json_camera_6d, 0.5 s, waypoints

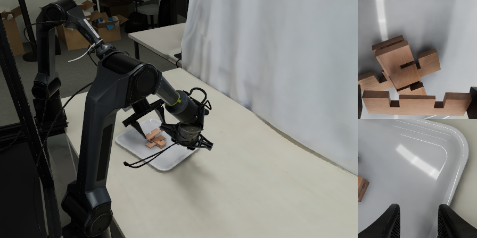R 18 76 952, -7 37 92, 91 40 -9, 27. L -88 34 1039, 44 85 30, 81 -52 28, 73. Camera 656, 0 -84 -55
{"right": {"position": [0.018, 0.076, 0.952], "rotation": [0.402, -0.838, 0.370, 0.913, 0.398, -0.091], "gripper": 0.027}, "left": {"position": [-0.088, 0.034, 1.039], "rotation": [-0.395, -0.123, 0.910, 0.807, -0.520, 0.280], "gripper": 0.073}}

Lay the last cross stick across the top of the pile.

{"right": {"position": [0.020, 0.099, 0.955], "rotation": [0.716, -0.638, 0.284, 0.693, 0.699, -0.179], "gripper": 0.026}, "left": {"position": [-0.090, 0.049, 1.044], "rotation": [-0.615, 0.045, 0.787, 0.698, -0.434, 0.570], "gripper": 0.033}}
